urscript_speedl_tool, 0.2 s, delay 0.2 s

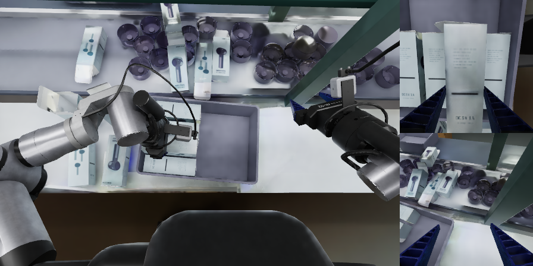R 309 576 250, -21 62 76, 97 1 26, 86. L -84 743 158, 26 97 -2, -8 0 -100, 61. Camera 884, 3 97 25, 100 -3 0

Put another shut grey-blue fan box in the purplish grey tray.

speedl(in_tool([0.000, 0.000, 0.000, 0.00, 0.00, 0.00]), a=5) # right
rq_move(43) # right
speedl(in_tool([-0.016, -0.043, 0.057, -0.01, -0.01, 0.00]), a=5) # left
rq_move(113) # left
